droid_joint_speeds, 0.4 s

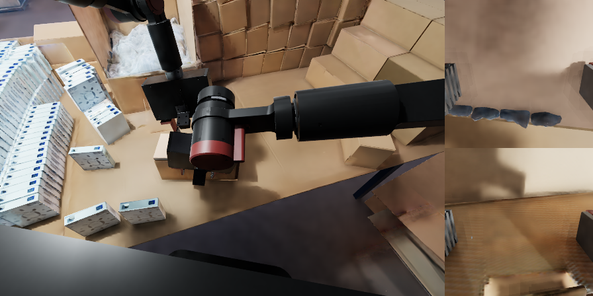R joints 16 121 -13 -67 -81 -65 90, 380 113 67, 18 21 -96, -15 97 18, 70. L joints -52 95 74 -81 -9 -68 -20, 447 134 128, -19 -21 -96, -16 97 -18, 69. Torso joints 430. Base. Head 10 52. Camera 105 9 539, 61 9 -79, 16 -99 1

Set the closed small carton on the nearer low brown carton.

[0.00, 0.00, 0.00, 0.00, 0.00, 0.00, 0.00, 0.01, 0.04, 0.01, 0.04, 0.11, 0.00, -0.01, 0.01, 0.00, 0.000, 0.000, 0.000, 0.000, 0.00, 0.00]
